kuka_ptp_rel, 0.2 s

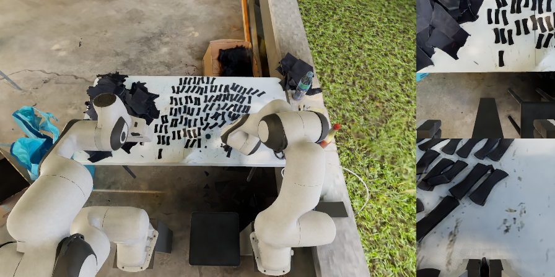R joints 0 41 15 -131 38 200 12, 546 -231 13, 41 3 -91, 6 -100 -1, 7. L joints 0 -38 -1 -159 1 120 44, 325 305 306, -2 1 -100, 0 -100 -1, 78. Camera -100 -32 1159, 47 2 -89, 2 -100 -1

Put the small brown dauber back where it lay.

R: PTP_REL {A1 1.14, A2 -0.26, A3 -1.04, A4 0.07, A5 0.14, A6 -0.65, A7 0.19}
R: GRIP(4.7)
